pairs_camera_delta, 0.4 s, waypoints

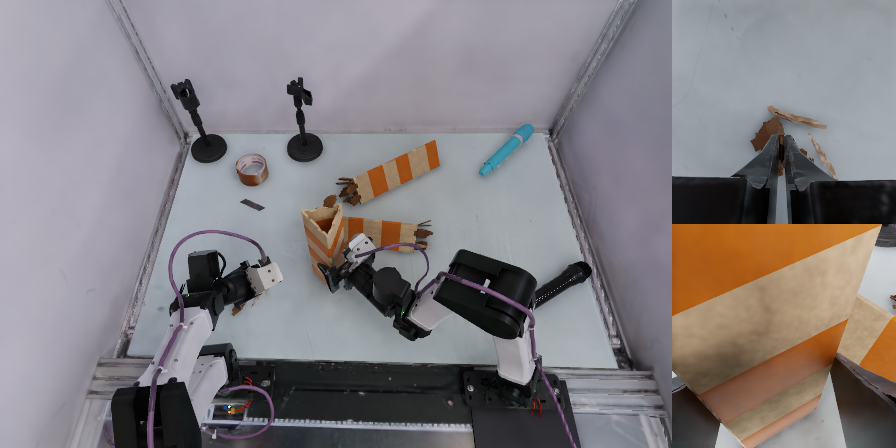R -6 74 975, -66 -61 44, 75 -58 33, 73. L -190 140 1004, 55 -14 83, 43 89 -14, 2. Camera 963, -4 -53 -85

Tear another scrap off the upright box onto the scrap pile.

R: position x=+2 y=+8 z=+9 rotation rx=-1.6 ry=+2.9 rz=-1.4 grip=-6 | L: position x=+0 y=+1 z=+0 rotation rx=+0.5 ry=-0.1 rz=+0.2 grip=+24
